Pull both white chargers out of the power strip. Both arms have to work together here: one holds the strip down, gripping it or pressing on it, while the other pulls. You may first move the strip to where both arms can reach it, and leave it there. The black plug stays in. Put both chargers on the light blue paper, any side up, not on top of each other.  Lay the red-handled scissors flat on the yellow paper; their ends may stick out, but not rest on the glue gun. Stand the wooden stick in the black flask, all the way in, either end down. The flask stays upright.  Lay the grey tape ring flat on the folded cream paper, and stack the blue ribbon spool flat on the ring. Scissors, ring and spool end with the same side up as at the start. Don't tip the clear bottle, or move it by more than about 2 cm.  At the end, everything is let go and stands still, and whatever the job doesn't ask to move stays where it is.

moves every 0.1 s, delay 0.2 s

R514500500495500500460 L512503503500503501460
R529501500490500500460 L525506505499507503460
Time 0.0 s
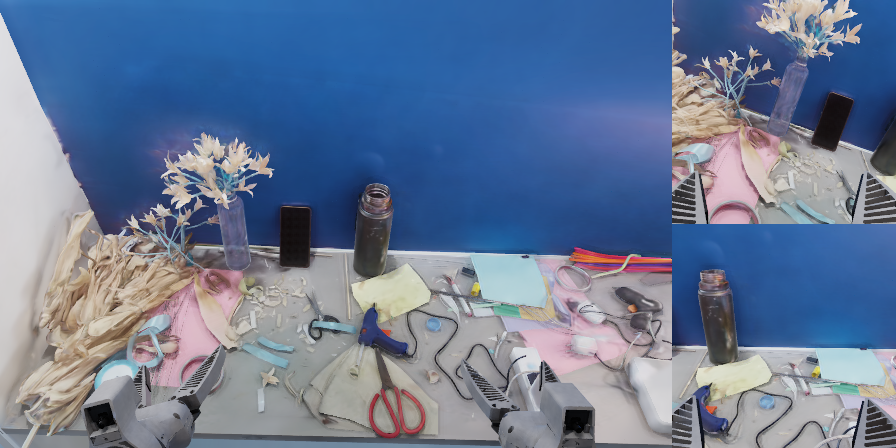C541 R573662352499537593600500501119e554618189 L445662351500539592595470512119e459617188

R533498502489500500460 L531507507499509505460e463509504
R532496504489500500482 L534509508499510505460e459512508
R532495505489499501491e546572583 L539508508500512504460
R518493507494499501500e537544558 L522505505500507503460
R519492508495499500500e556516533 L522505505499506503474
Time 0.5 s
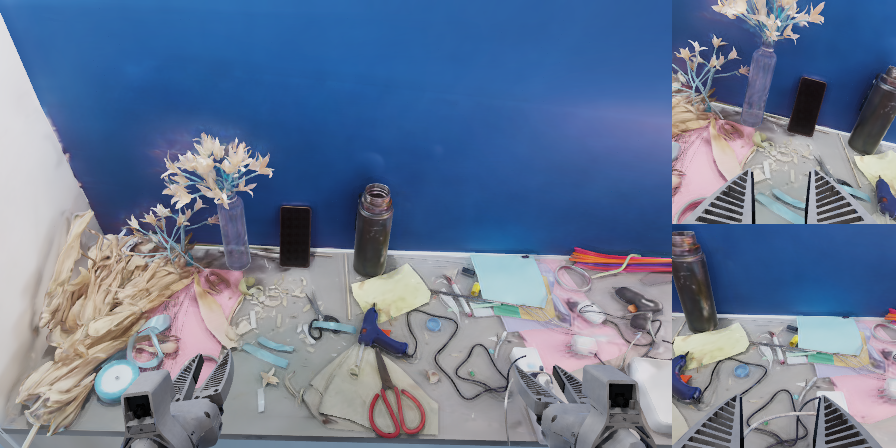C541 R589665350500555583600500501057e562639206 L458665354510540591597476500034e447621190

R530496501490499499500 L530508506499508504500
R530500500491500498500e602477514 L520505505500506503500
R539497499488500498500e611464522 L520506505499506503500
R535494499489501498500e594461517 L516505504499505503500
R537501500489501498500e579459514 L521505506500507503500
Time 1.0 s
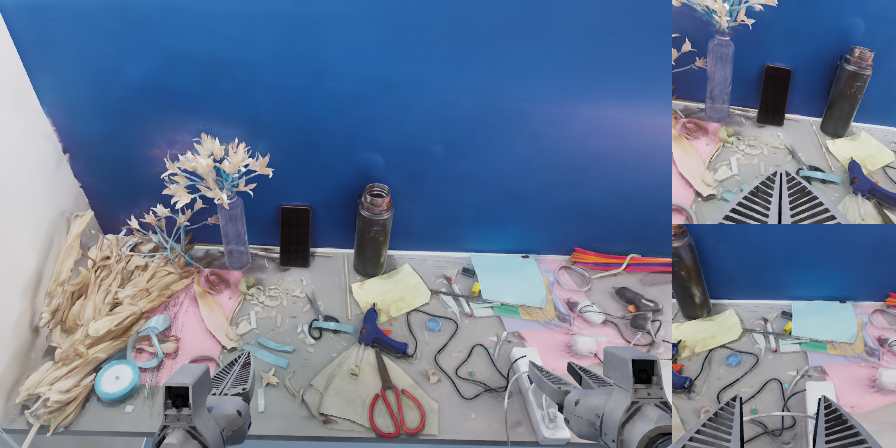C541 R595665351497562578600501502056e587646221 L471668356519541589597480489000e440627196

R537512501488500498500e563460511 L529508507499509504500
R532521502490500498500 L535509508499510505500
R514515500494499499500 L521505506500506504500
R503521499e507485488 L521505506500507504500
R497533498e499486477 L529508507499509504500
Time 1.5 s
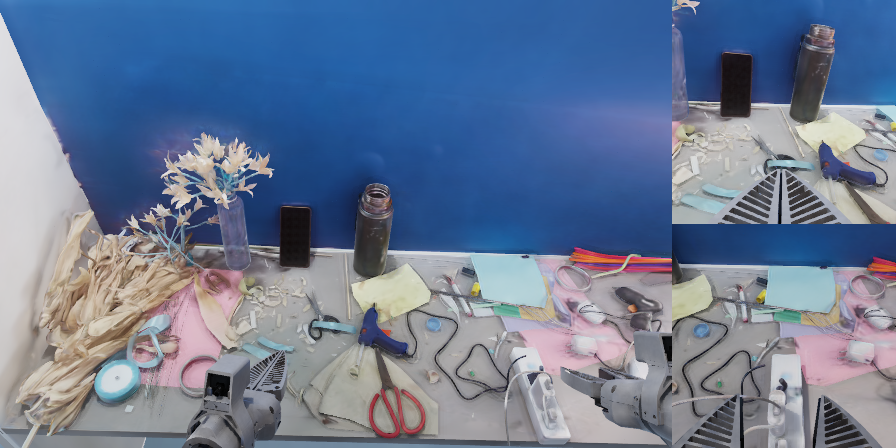C541 R610670352499574567600500502056e614633225 L484671359528544585596485476000e435636205

R494538496 L533508509500510505500
R496524497 L521505507500506504500
R498518499e503489490 L520505508500506503500
R499522500e503489490 L528507508500508504500
R498526498 L533508509500509505500
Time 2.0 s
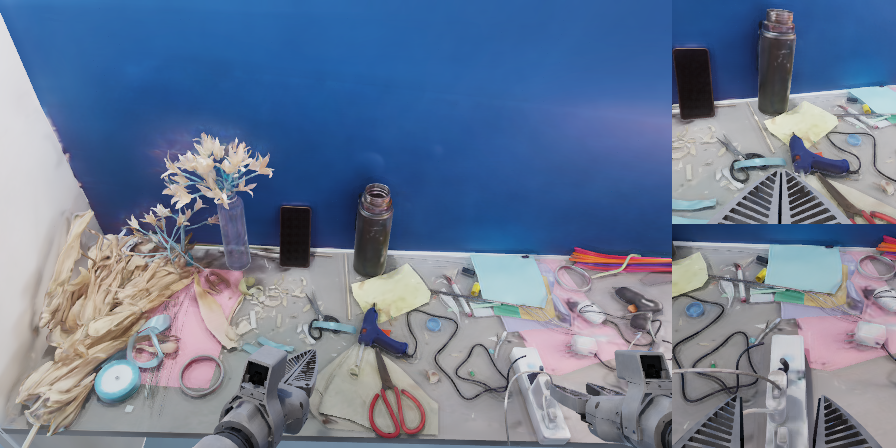C541 R609683352499575566600500502056e613630219 L498674361537547580593490463000e431644218

R498517498 L519505508500506504500
R500506499 L518505509500505503500
L528507508500507503500
L532508510500508504500
L519505508500505503500
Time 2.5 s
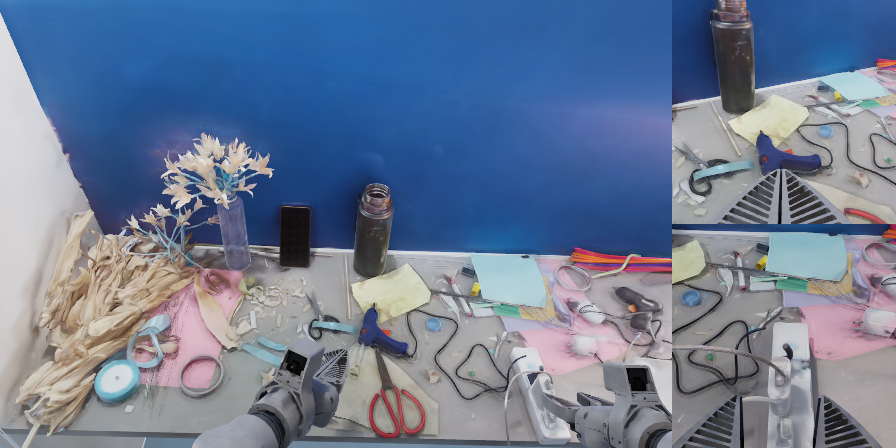C541 R608690351499575566600500502056e613627216 L511677364544549575588494453000e430651231

L519504509500505503500
L528507508499506503500
L532507511500507503500
L520503510501504502500
L519504510500503502500
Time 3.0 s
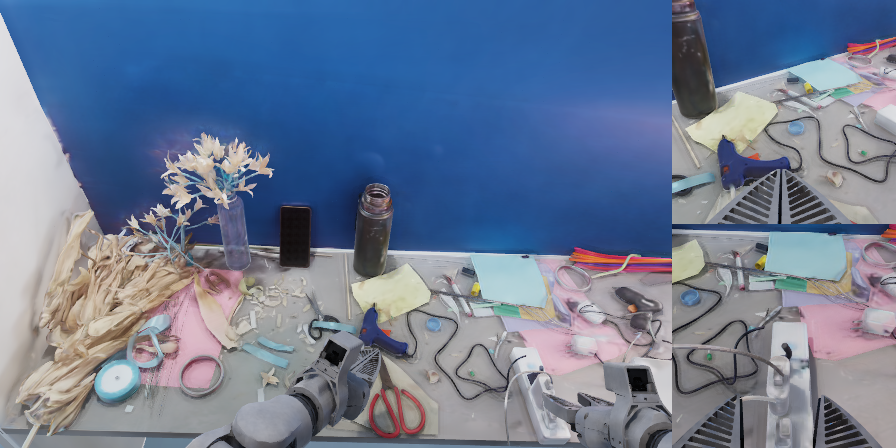C541 R608690351499575566600500502056e613627216 L527681367551553568581497442000e433656249

L528507508499505502500
L532507511500506502500
L520504509500503502500
L521503509500503502500
L529506509500504502500
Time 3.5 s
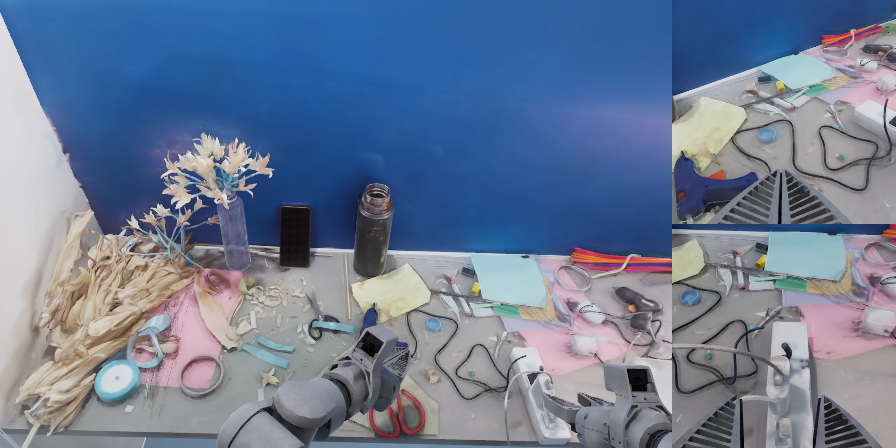C541 R608690351499575566600500502056e613627216 L541685370555555563576499434000e438658262

L533507511500504501500
L520503509
L521501510500502501500
L530505510500504501500
L534506511500504501500
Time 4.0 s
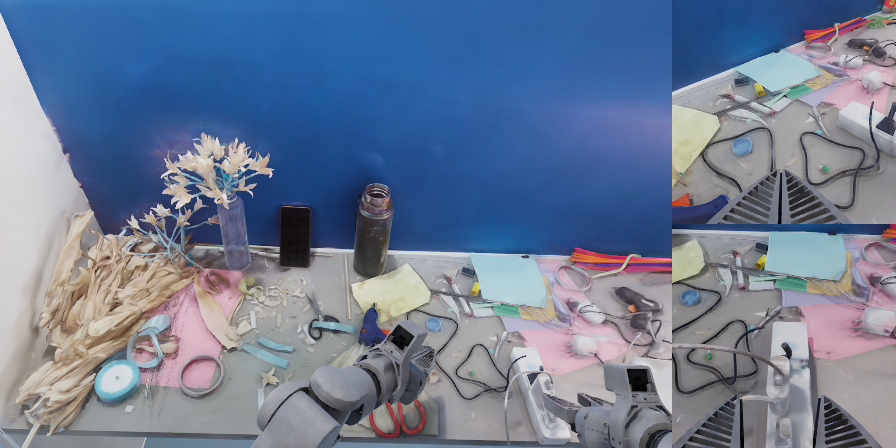C541 R608690351499575566600500502056e613627216 L554688373558557559571500430000e445658272

L522502508
L523501509500503500500
L530505509500504501500
L536505510500504501500
L524501507
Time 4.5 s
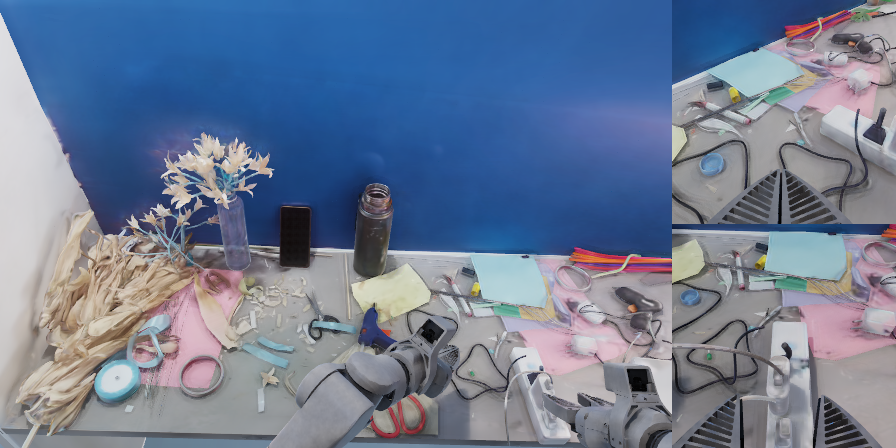C541 R608690351499575566600500502056e613627216 L568692376560559554567500426000e453657282

L523501508500503500500
L531505508499504501500
L537505509499505500500
L526500506500503499500
L524501506500503500500
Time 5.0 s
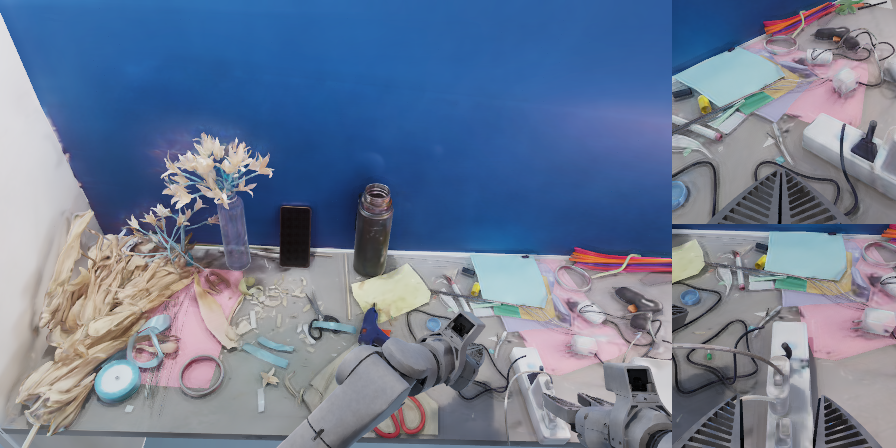C541 R608690351499575566600500502056e613627216 L582696379562561550562501422000e461653291

L528504505500504501500
L528502506500503500500
L524500505499503499500
L518499502e506489517
L514499502e503489516
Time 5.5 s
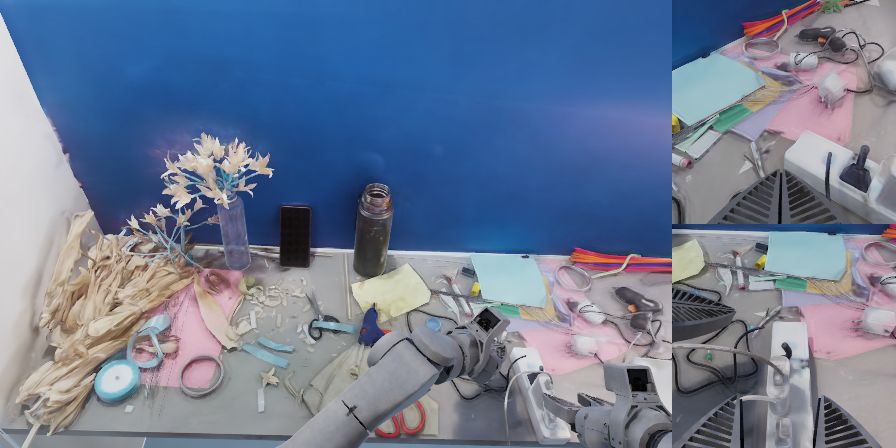C541 R608690351499575566600500502056e613627216 L594698382564561546558501418000e469648299

L509501506501501501500
L508502505
L509499502
L509499500500501500500
L508499500
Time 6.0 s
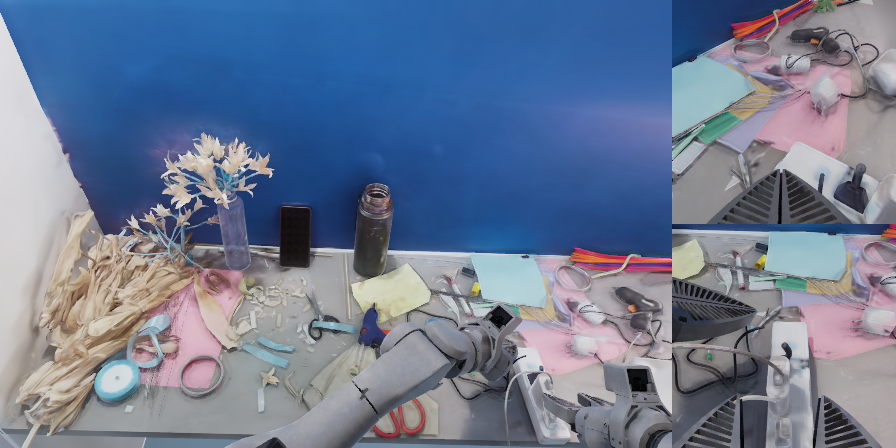C541 R608690351499575566600500502056e613627216 L600699384565562544556501417000e472643304

L508499501500501499500
L507500501e500492511
L506500500499501500500e499492511
L499499505
hold
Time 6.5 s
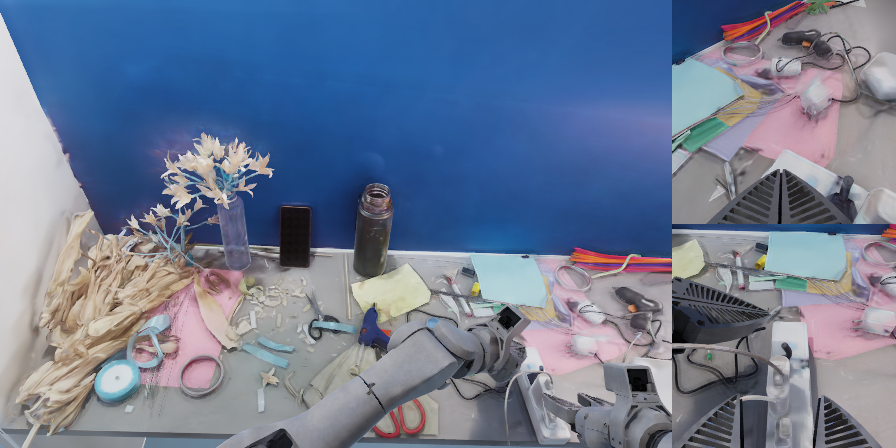C541 R608690351499575566600500502056e613627216 L603700383566562543555500416000e473641307

hold
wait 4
R500501502
R499503504
R500502506
R501500506
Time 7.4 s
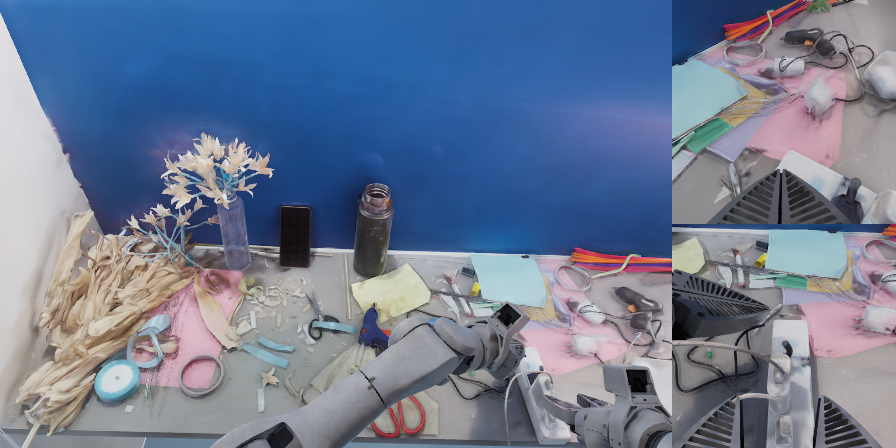C541 R608691351498575566600500502056e613627216 L603700384566562543555500416000e473640308

R501500505 Le496497506
R501501506 Le495496507
R501501507 L497501505
R501500506
R501500506
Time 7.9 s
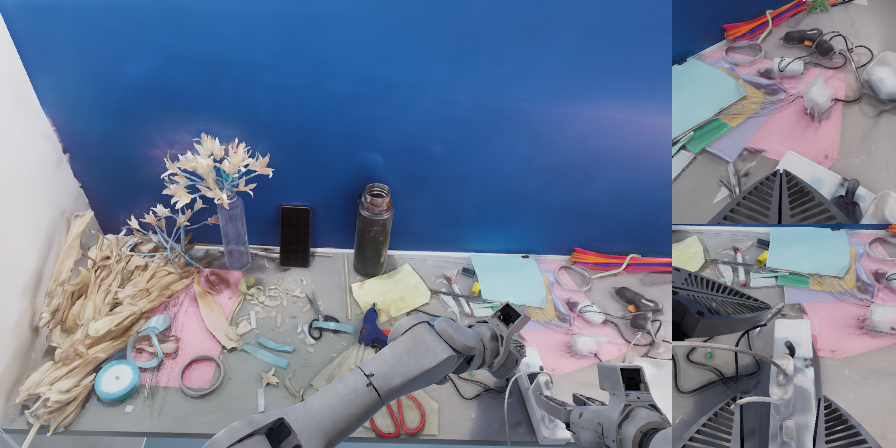C541 R608693353498575566600500502056e613628218 L603699384566562543555500416000e473639310

R501501506
R502501507
R502500506
R501500506 L503501499e498496506
R501501506 L504502498e499495506
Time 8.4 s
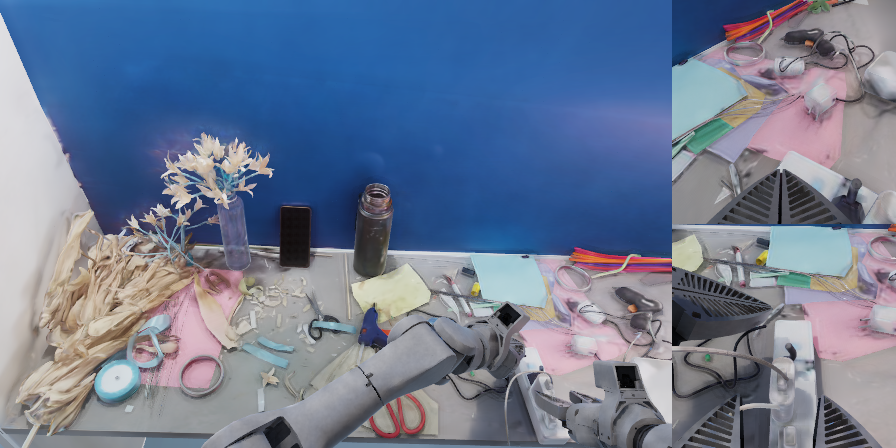C541 R607694354498575566600500502056e614629219 L603700384566562543555500416000e472639310

R501501506 L503501502
R501500505 L503501500
R501501505 L505500498
R502502506 L506500498
R502501507 L507500498
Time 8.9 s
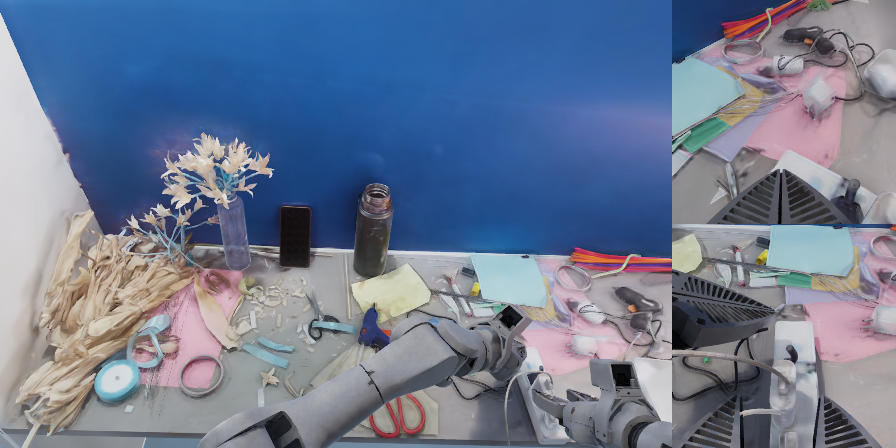C541 R607696356498575566600500502056e614630221 L605701384565562543555500416000e473637312

R501500506 L506500498
R501500505 L505500498e500495506
R501502505 L506500499e500494506
R501502506 L503501502
R502500505 L504500499
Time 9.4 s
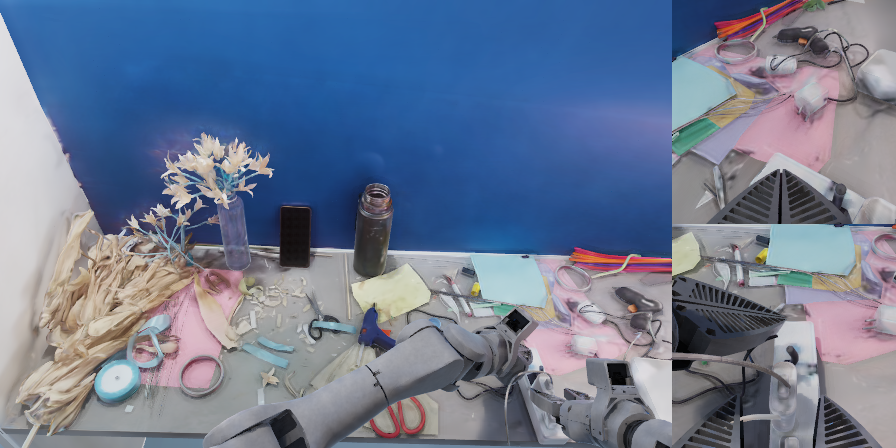C541 R607698357498575566600500502056e614631222 L607702382566562543555500416000e474636312

R502500505 L506500498
R501502505 L506501498
R501502506 L507501497
R501501505 L505500498
R500501505 L505501498e500494506
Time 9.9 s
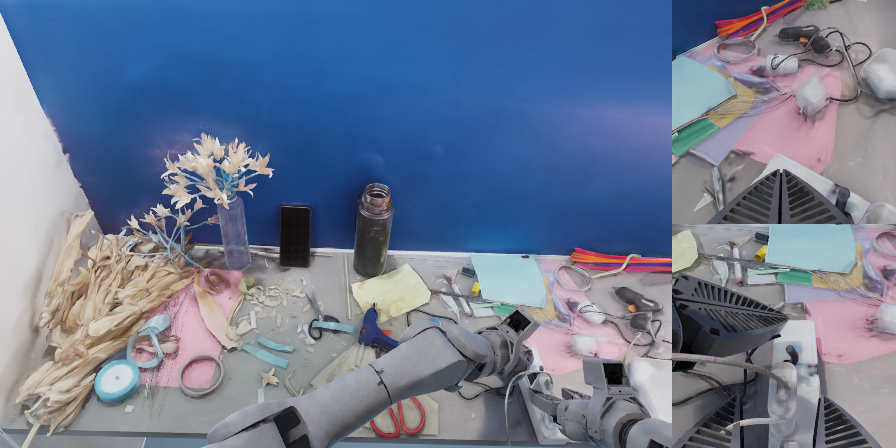C541 R607699359498575566600500502056e614631223 L608703383565562543555500416000e475635313

R500502505 L505502498e501494506
R501502506 L502502502
R501500505 L503502499
R500500505 L504502498
R500502505 L505503498
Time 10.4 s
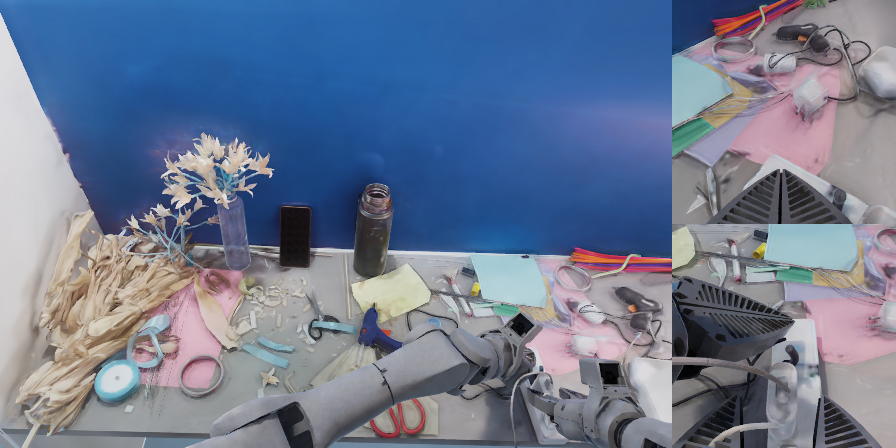C541 R607701360499575566600500502056e614632224 L610704382565562543555500417000e476633314

R500503505 L505504497
R501501505 L504502497
R501501505 L503502498e499495505
R500502505 L502504498e499495505
R500502505 L499505502
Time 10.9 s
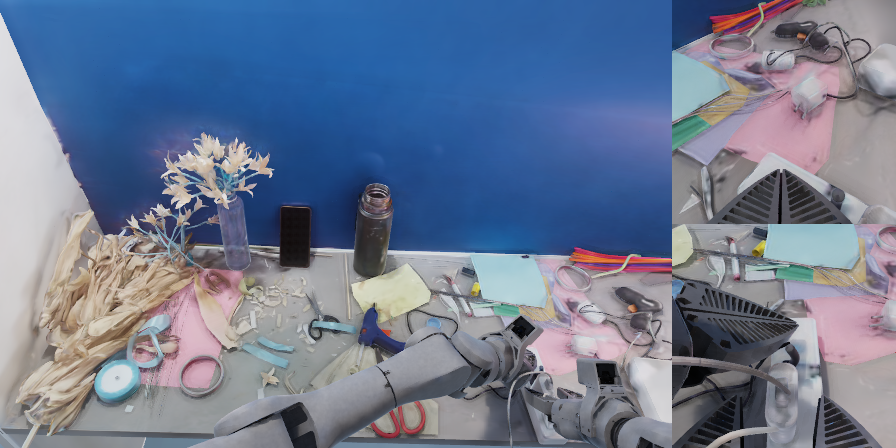C541 R607703361499575566600500502056e614632225 L611706382566562543555500416000e478633314

R500500504 L500504500
R500500500 L500500500
L500500500
hold
hold
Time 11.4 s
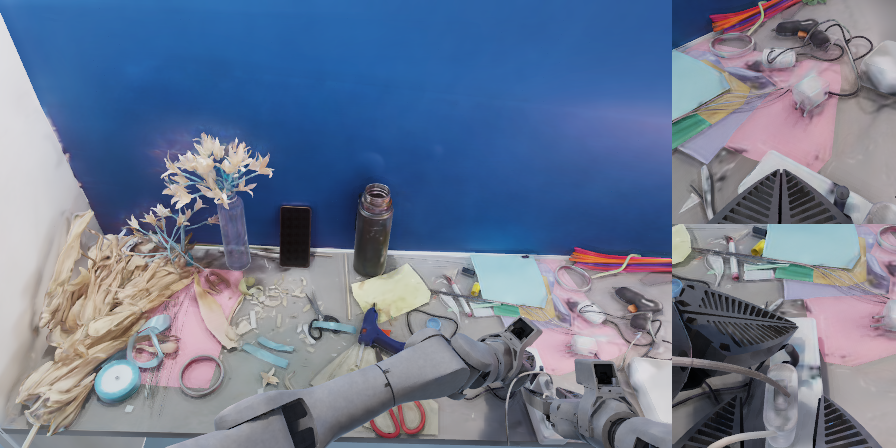C541 R607705361499575566600500502056e614633225 L611707383565562543555501416000e478631315

R499499501500500500460 L500502499
R500500501500500500460 L500504499
R500500501500500500465 L500503499
R499500501500500500476 L501501498
R500500501500500500476 L501501498
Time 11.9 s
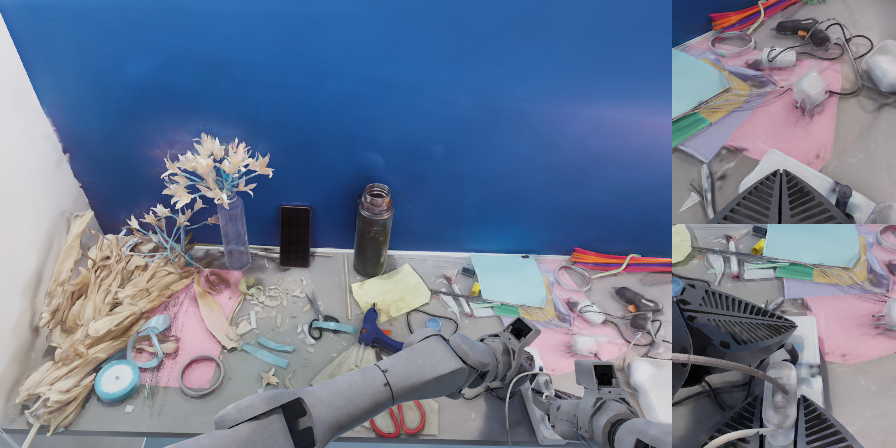C541 R607705361499575566600500502025e614633225 L611708383565562543555500416000e478631316

R500500500500500500476 L501501498
L501500498
L501500498
L501500498
L501500498
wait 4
R500497500
R500495500
R501489500
R501485501
R500476501
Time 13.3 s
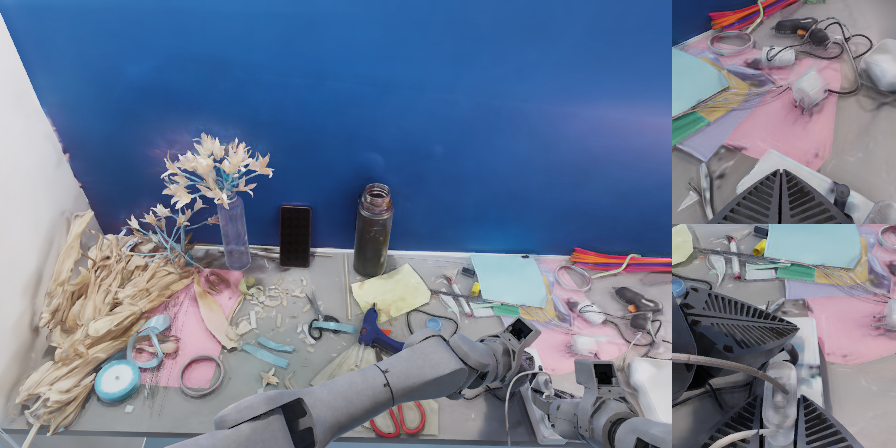C541 R607704361499575566600500502025e614633225 L611708383566562543555500416000e478631316

R499468501 L499502501
R499480500 L499501501
R500494500
hold
hold
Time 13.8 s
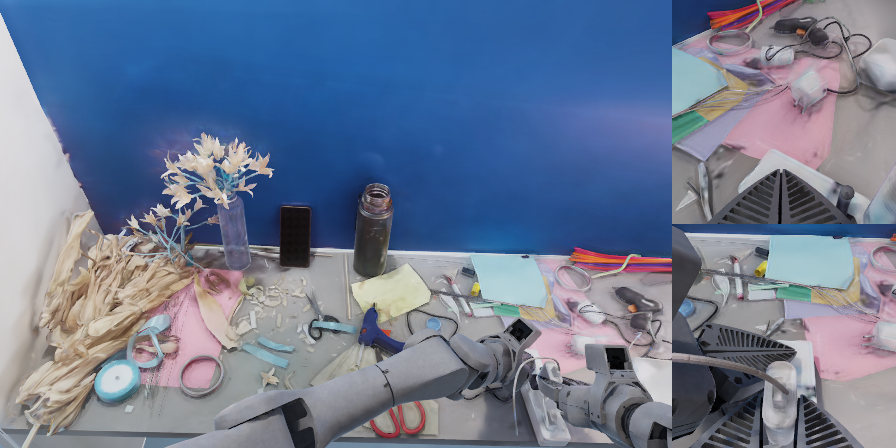C541 R607694362499575566600500502025e616632227 L611708382566562543555500416000e478631316

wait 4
R511495508500501500490
R523489515500502500490
R522490514
R521496517500502500490
R524500523499504500490
R526500527500505500490e513495526
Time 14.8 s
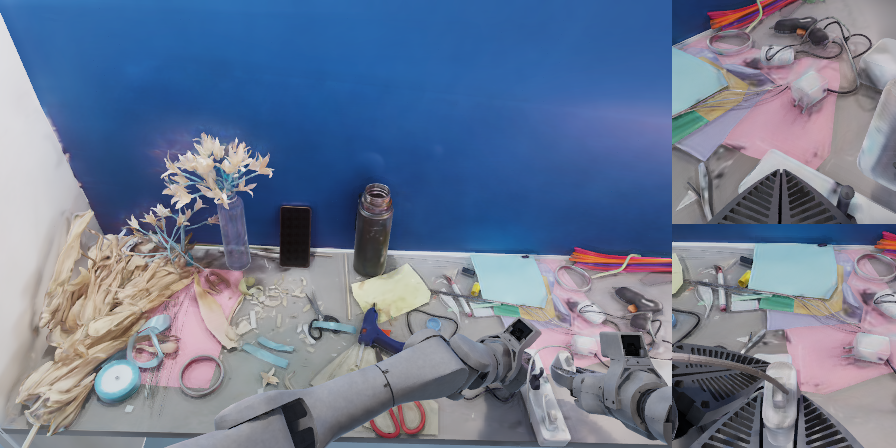C541 R615690366500575566600500500025e618632232 L611708382566562543555500416000e478631316

R518497519e510493515
R515498521501503499490
R516501528500503500490
R521498536501504500490
R515495525501503500490
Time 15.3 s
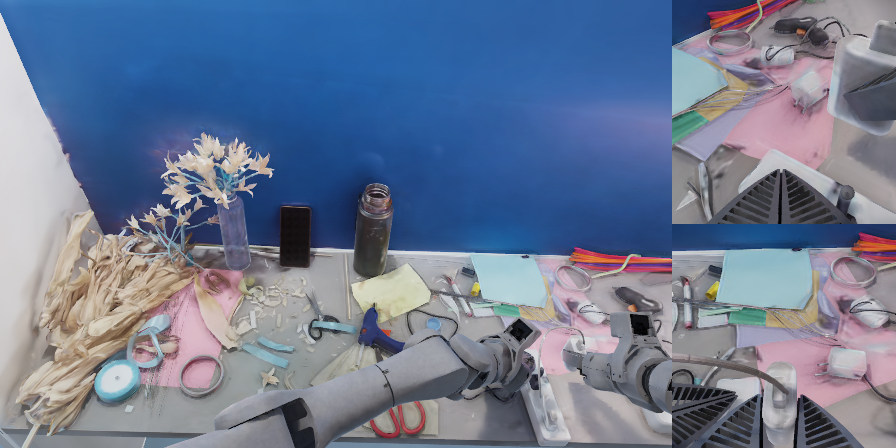C541 R624692376504576565600500494025e623631242 L611708382566562543555500416000e478631316

R509495527501503499490
R506501533501503499490
R509496542502503500490
R508493530502503500490
R506491530502503499490
